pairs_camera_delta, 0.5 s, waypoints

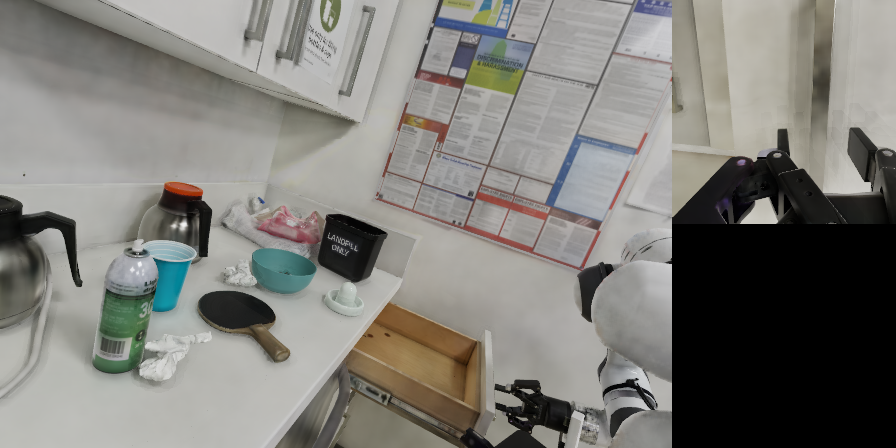R 428 458 979, -92 -15 37, 10 -98 -15, 48. Camera 407, 28 -93 -22

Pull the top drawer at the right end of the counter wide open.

position x=+38 y=+6 z=-14 rotation rx=+0.1 ry=-0.2 rz=-0.1 grip=+40
